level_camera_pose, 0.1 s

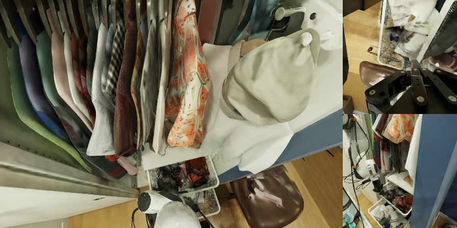R 25 1033 -5, 38 93 -1, -45 20 87, 0. Camera 1036, 0 88 48, 100 -1 0
R506758249538593499455520587000

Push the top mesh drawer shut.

R508766245537593506436521574000
